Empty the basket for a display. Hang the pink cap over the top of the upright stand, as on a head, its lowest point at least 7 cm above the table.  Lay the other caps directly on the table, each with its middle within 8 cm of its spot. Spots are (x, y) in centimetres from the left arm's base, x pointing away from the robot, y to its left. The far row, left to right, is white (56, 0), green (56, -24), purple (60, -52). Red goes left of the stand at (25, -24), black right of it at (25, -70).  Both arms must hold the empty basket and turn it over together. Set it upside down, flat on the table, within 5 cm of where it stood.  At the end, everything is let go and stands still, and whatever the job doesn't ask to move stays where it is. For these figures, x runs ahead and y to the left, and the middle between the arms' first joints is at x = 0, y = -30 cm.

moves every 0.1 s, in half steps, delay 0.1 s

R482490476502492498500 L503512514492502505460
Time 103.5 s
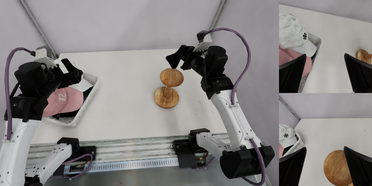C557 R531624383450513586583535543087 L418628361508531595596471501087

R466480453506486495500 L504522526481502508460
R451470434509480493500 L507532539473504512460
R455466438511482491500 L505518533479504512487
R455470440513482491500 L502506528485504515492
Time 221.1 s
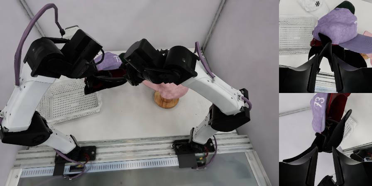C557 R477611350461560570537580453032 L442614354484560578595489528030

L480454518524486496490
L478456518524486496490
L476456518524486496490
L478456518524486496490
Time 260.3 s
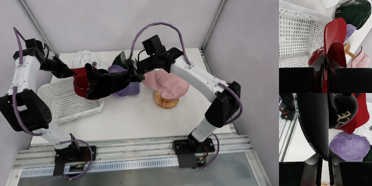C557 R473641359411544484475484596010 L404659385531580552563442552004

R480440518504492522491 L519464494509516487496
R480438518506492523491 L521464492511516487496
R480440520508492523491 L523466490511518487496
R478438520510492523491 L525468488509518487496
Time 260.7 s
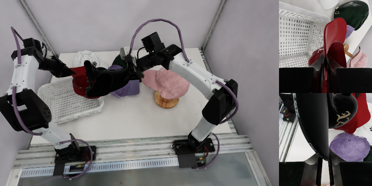C557 R472639360411542482475488596010 L403657385532579553562441552004

R480440520512492523491 L525468488509518487496
R480442518512494523491 L527470488509518489496
R483444517514494523491 L529472488509518489496
R483446517514494523491 L529474488509518489496
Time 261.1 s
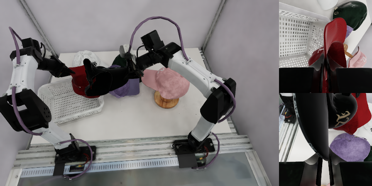C557 R472638361411542482475490596010 L403657386532578553561440551004

R483448517516494523491 L529474488509518489496
R483448517516494523491 L527474488509518489496
R483448517516492523491 L527474488509518491496
R483448517516492523491 L527474488509518491496
R483448517516492523491 L527474488509518491496
R483448517516492523491 L527474488509518491496
R483448517516494523491 L527474488509518491496
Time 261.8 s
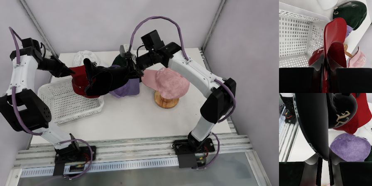C557 R472638361411541481475490596010 L403656385533578553561439551004

R481450516518494522491 L527474488507518491496
R481452516518494520491 L523478488507516493496
R482454519520496520491 L519482490505512492496
R482458521521496518491 L517490489503508492496
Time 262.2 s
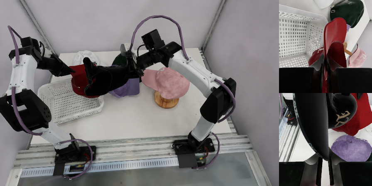C557 R472637360410539479474491596010 L404654386536576554562437547004

R482462521521496518491 L515492491501508494496
R482462521521498518491 L515492491501506494496
R484462521521498518491 L513492491501506494496
R484462521521498518491 L513492491501506494496
R484462521521498518491 L513492491501506494496
R482462521521498518491 L513492491503506494496
R484462521521498518491 L513492491503506494496
R484464521521498516491 L513492491501506494496
R484464521519498516491 L513494491500506496496
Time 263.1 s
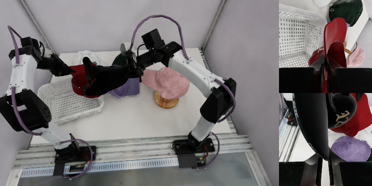C557 R471636360410538479474491596010 L405654385537575554562436546004

R484464521519498516491 L513494491500506496496
R484464521519498516491 L511494491500506496496
R485454529519498518491 L512494495503506494496
R485444539518496520491 L514496497503506492496
R485446537516496519491 L516496497503506492496
R489452535515498517491 L512500499503506494496
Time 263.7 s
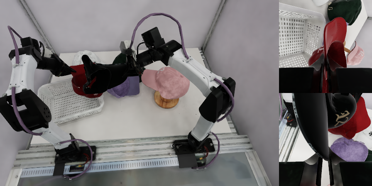C557 R471634362409537479474489596010 L406653385540574554561435545004

R494458528513498515490 L510504501502504496496
R493454532515498515490 L510506501502504496496
R493452534515498515490 L508508501
R496458528513496515490 L504510502502502498496
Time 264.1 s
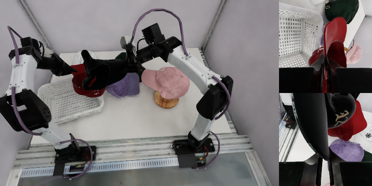C557 R470631365408534480474488596010 L407652385542573554560433544004

R494462518511494513490 L504512502
R495464512509492513490 L504514504502502498496
R495462510509492513490 L504516504
R495464508511492513490 L504516504
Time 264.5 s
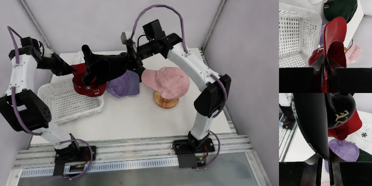C557 R470629369408534481476488596010 L407652385543572555559432543004

R496464506511492515490 L502516502
R496466504513492515490 L502516502
R494466503513494515490 L502516502
R494466503513494515490 L502516502
